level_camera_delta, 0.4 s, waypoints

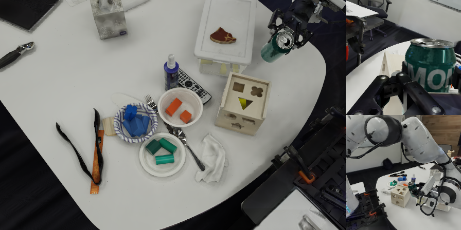R 325 677 580, -54 20 -81, -83 -28 48, 58. Camera 918, 0 89 45, 100 0 0

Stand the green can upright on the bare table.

R531600491472518483501
